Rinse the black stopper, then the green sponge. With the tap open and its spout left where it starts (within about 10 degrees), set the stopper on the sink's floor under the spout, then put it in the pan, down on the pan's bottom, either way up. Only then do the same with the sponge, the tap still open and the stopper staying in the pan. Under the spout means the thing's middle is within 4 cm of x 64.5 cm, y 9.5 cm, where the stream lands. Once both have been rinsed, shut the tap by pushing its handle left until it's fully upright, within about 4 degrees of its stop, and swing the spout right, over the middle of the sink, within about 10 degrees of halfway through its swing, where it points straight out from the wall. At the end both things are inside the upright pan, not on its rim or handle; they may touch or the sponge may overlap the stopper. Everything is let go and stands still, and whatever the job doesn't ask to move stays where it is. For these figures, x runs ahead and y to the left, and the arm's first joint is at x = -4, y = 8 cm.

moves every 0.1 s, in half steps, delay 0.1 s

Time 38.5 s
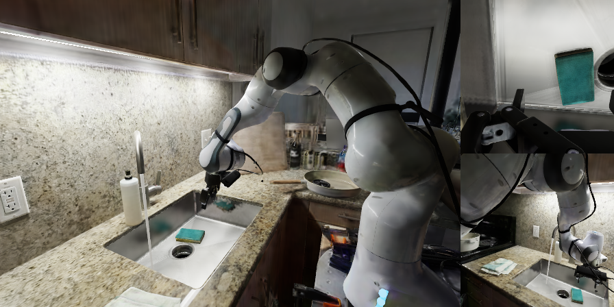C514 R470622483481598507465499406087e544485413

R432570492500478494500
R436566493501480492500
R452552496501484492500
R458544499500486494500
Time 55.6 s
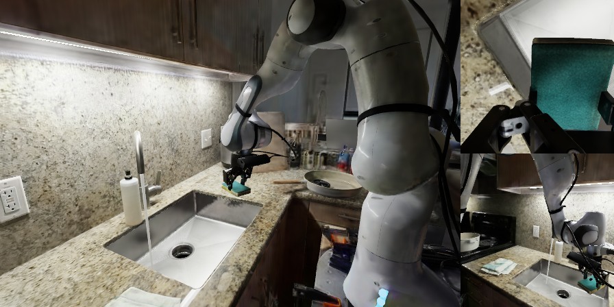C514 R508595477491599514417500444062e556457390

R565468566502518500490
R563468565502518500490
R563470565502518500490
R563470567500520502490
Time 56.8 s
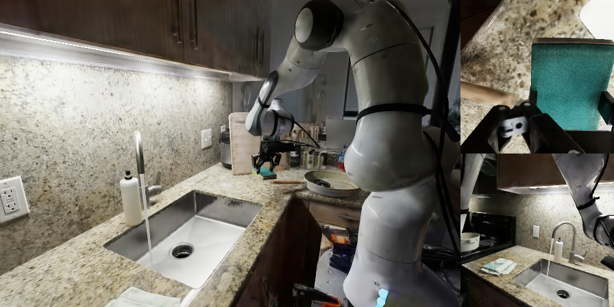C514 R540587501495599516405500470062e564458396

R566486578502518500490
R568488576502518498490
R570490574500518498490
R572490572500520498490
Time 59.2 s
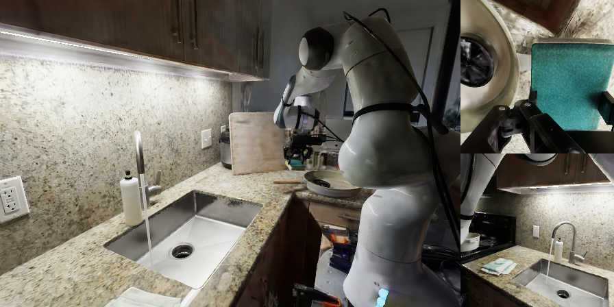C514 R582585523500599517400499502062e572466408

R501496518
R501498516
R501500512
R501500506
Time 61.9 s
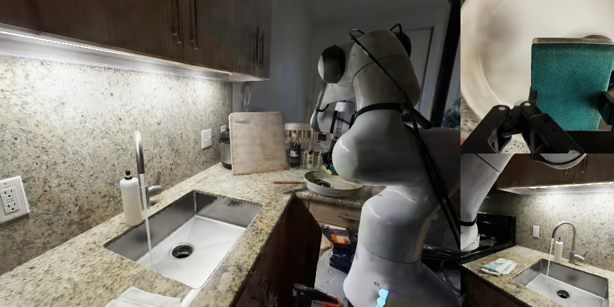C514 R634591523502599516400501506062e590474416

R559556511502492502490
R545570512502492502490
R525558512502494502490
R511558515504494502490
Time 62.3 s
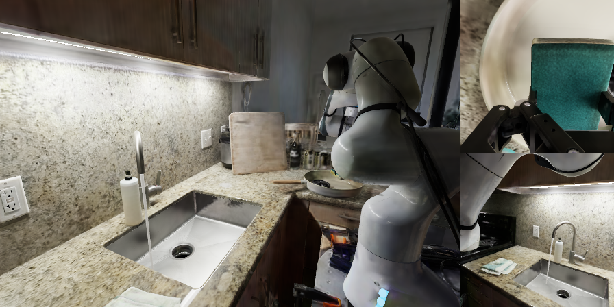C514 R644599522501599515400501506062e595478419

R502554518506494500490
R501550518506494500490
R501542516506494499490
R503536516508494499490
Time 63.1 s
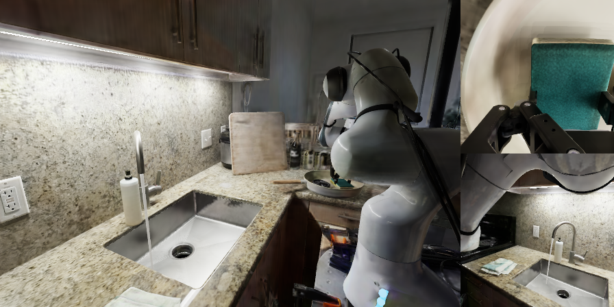C514 R644612523501599514400500505062e598486423

R503520512506494499490
R503522512506496499490
R503518512506496499490
R503514512508496499490
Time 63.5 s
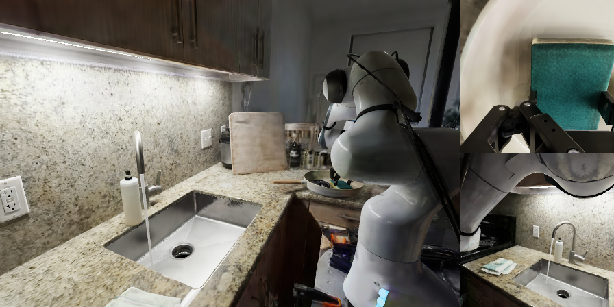C514 R644614523501599514400500505062e598488424

R501508512508496501490
R501506510506494500490
R501506508506494500490
R501506508506494499525
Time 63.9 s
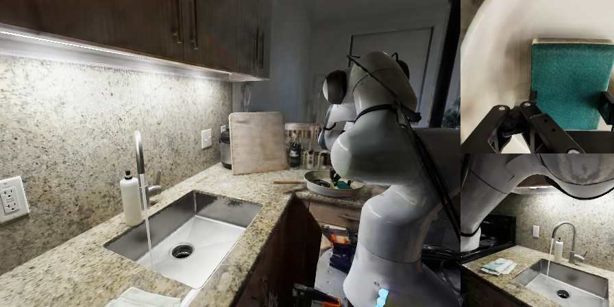C514 R645614524500599515400500505062e598488424

R501506506504496498525
R500506502502498498525
R500504500502498500518
R500498500500500500508
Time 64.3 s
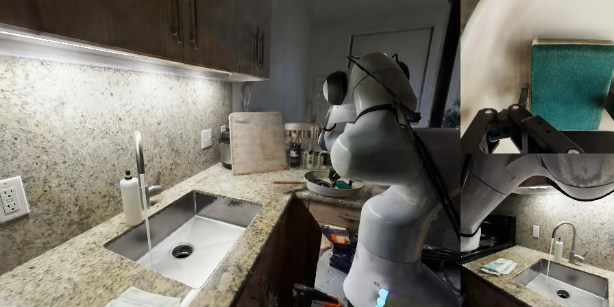C514 R645615524501599517400500503083e599489424

hold
R500496500
R500496498
R500496498
R500496498
R500496498
R500496498
R500496498
R500498496
R498498496
R498498496
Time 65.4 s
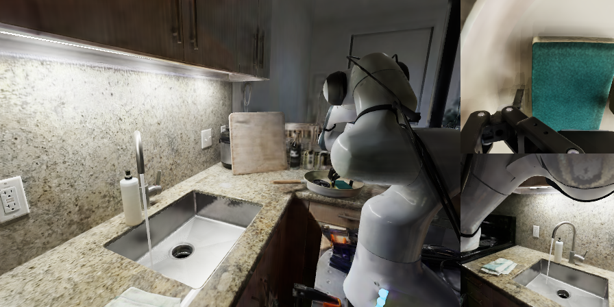C514 R645615525501598517400500503087e599489425

R498498496
R498498496
R498498496
hold
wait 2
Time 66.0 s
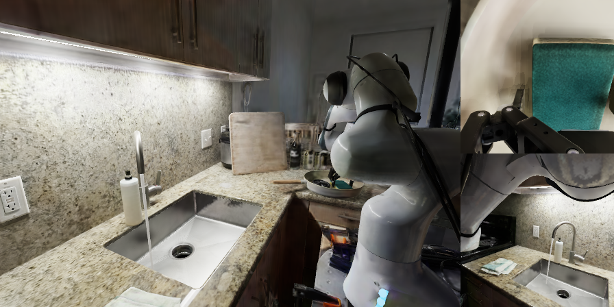C514 R645615524500599517400500503087e599489424

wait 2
R498484498
R498466498
R492426497502498500500
R486394495
R465386489504494500500
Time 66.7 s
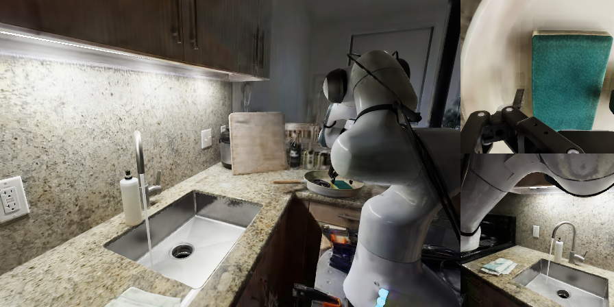C514 R645610525500598518400500503087e598486423

R447394482504490502500
R430418476506488502500
R420438473506486502500
R412456473506486502500
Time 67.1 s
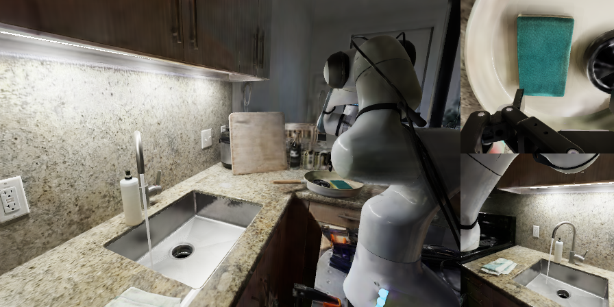C514 R638594526498598520400498500087e594476417

R410466476508484501500
R409476478510484501500
R409484480512484501500
R409488482512484501500
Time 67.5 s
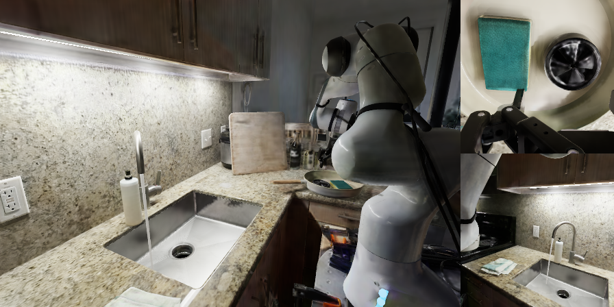C514 R624588523495597522400496495087e590469411

R411488485514484501500
R409488486514484501500
R409486486514484501500
R409486488514486501500
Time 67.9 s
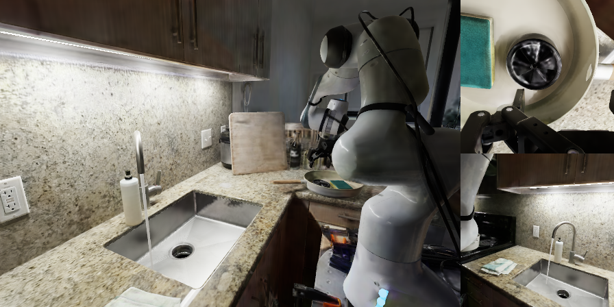C514 R609587520492597524401495489087e587465408

R411486489514486501500
R411486489516486501500
R413486489516486501500
R413486489514486501500
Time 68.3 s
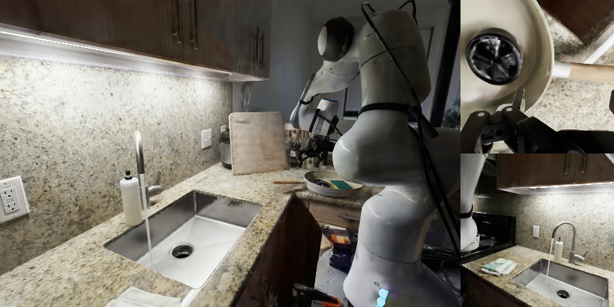C514 R594586519489595528402493483087e583462404

R415486489514486501500
R414486491514486501500
R414486493514486501500
R414486493514486501460
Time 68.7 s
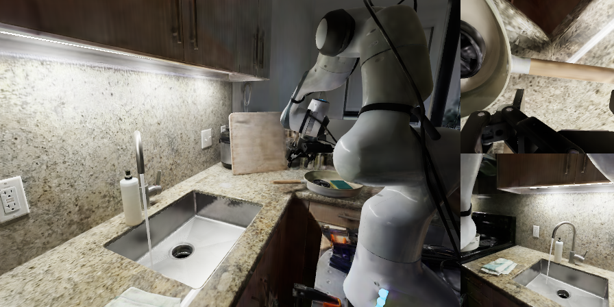C514 R580585516485594531403492477087e580460402

R414486493516486501460
R414488493516486501460
R414488493514486501460
R416488493514486501460
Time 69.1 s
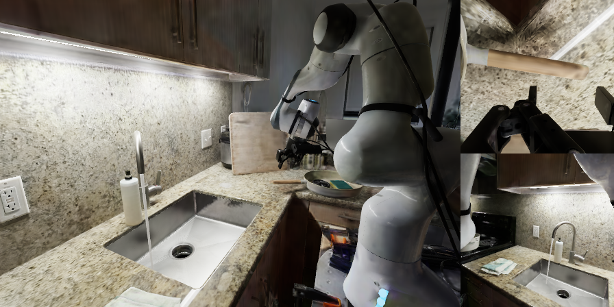C514 R565584515482592533405492471058e578459400

R416486495514486501460
R416486495516488501460
R416486495516488501468
R416486495514488501478
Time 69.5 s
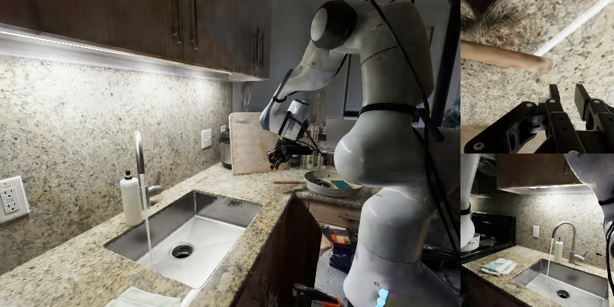C514 R551584513478591536407491465017e575458399

R416488495514488501488
R418486497514488501500
R418488497514488501500
R416490499514488501500
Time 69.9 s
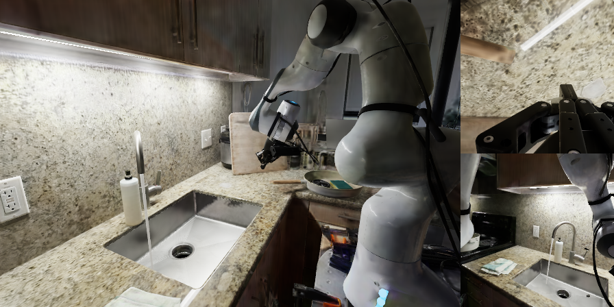C514 R536582511474589538409491459000e572458398

R416490499514488501500
R416492501516488501500
R415496503516488501500
R413500505514490501500
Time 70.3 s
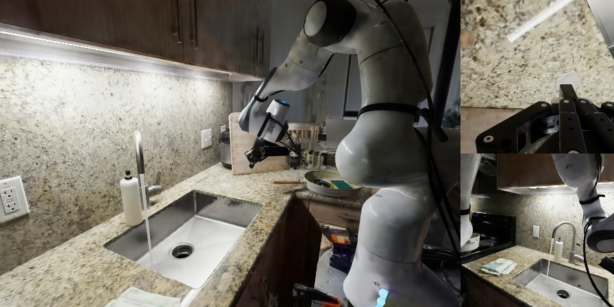C514 R522580508470587540412491453000e569458398

R413502507514490501500
R411500511514490503500
R406498514514490503500
R406496516514492505500
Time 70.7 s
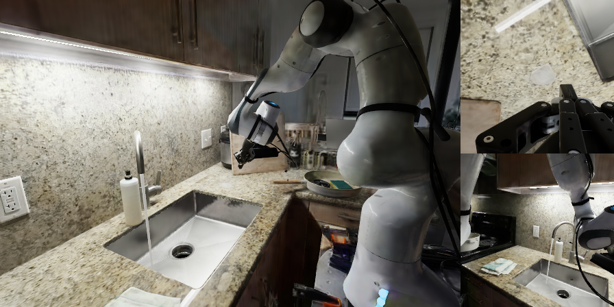C514 R508580505467585541416493447000e565459398

R406496518514492505500
R404498518514492505500
R404498518514492505500
R404498518514494505500
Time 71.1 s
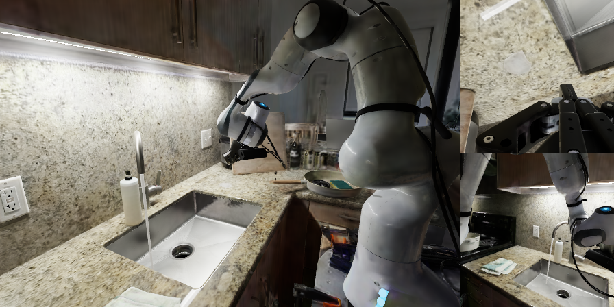C514 R494579503463583542419494441000e561461399

R402498518514494505500
R402498518514494505500
R404500518514492505500
R406500520514492503500
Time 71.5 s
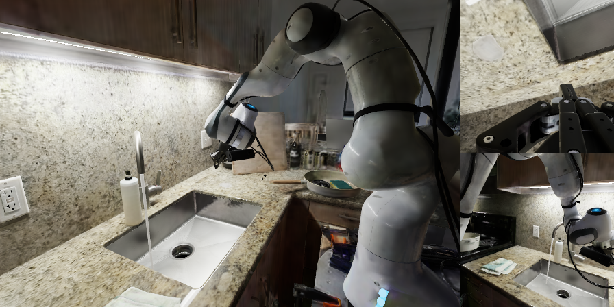C514 R478578501458580543423494436000e555464400

R406500522514494503500
R404500522514494505500
R402500520514494505500
R402500520514492505500
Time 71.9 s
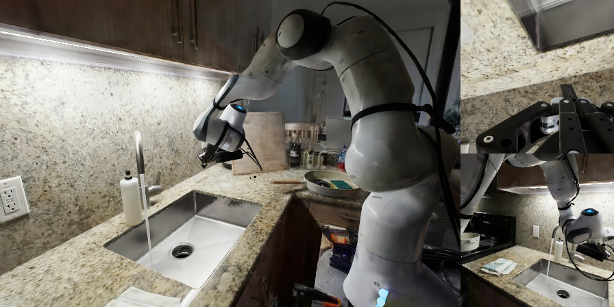C514 R463577499454578544427495432000e549467400

R404502522514494505500
R404500522514494505500
R412502523514494505500
R430504524512496505500
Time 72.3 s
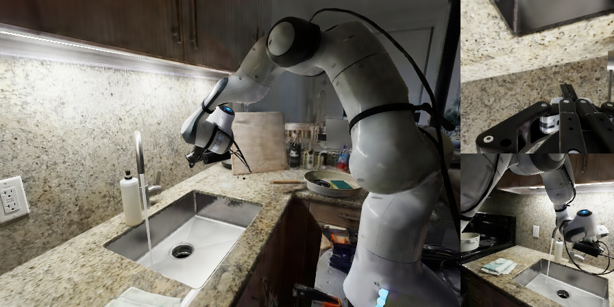C514 R451576497451576544430497428000e544470400

R442504527512498503500
R452504528510498503500
R456504526510498503500
R460504523508500503500
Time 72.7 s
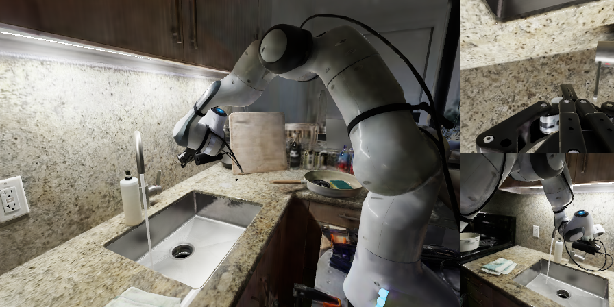C514 R443575497449574544433498426000e539474400

R466506523508500503500
R474506524508500503500
R476506522506500502500
R478506522506500502500
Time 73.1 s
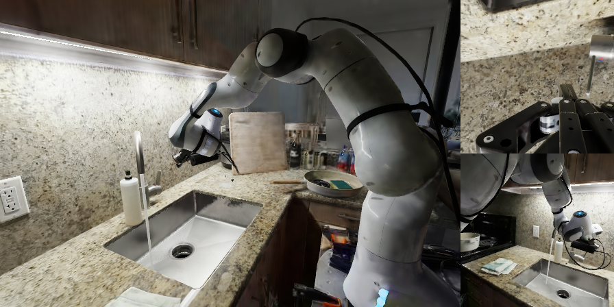C514 R438575497448573544434499425000e537476400

R476506522506500502500
R476508520506500502500
R480508520
R486508521
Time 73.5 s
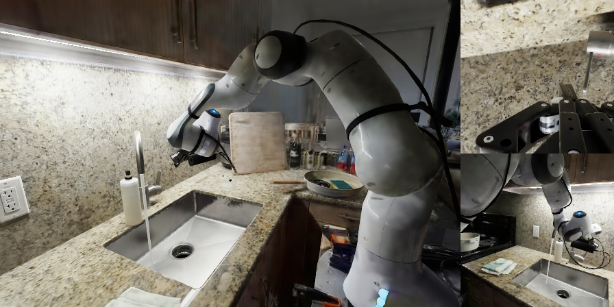C514 R436575497447572544435499424000e536477400

R492508521
R494508522
R496508522
R497508518
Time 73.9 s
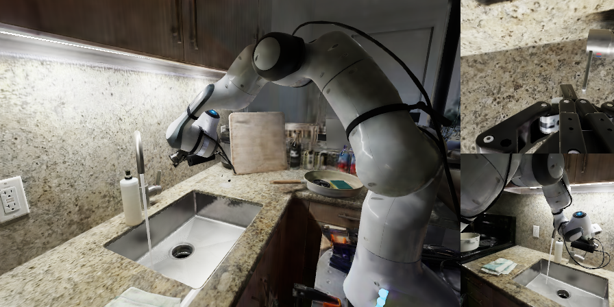C514 R435575498447572545435499424000e535478400

R497506514
R497502508
R498498504
hold
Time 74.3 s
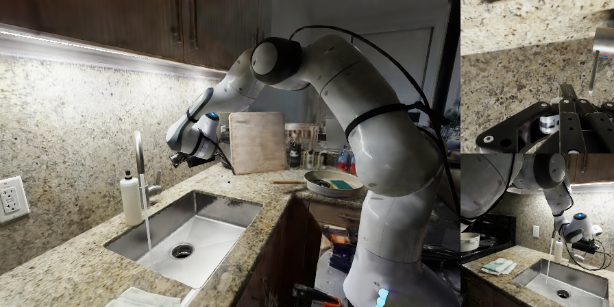C514 R434576500447571546434500425000e535479401

R500496498
R502498496
R502500496
R502500496
R502500496
R502500496
R504500496
R504500498
R492508505
R481518512
R462532527
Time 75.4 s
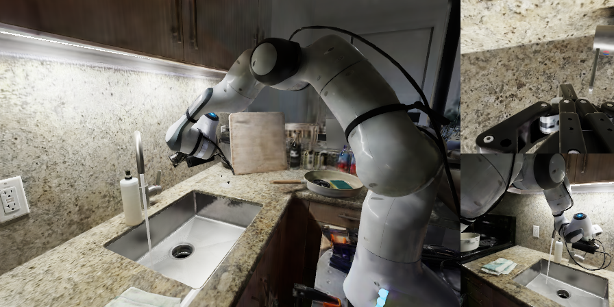C514 R434576500447571547434500425000e534480402

R443546539
R430556548
R423560554
R438546543
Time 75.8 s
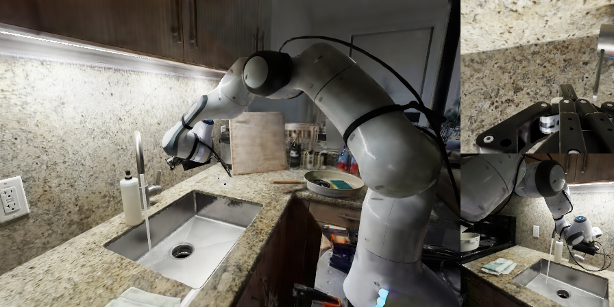C514 R428581503447571547434500425000e529487402

R445534530
R451526514
R458516499
R465510487
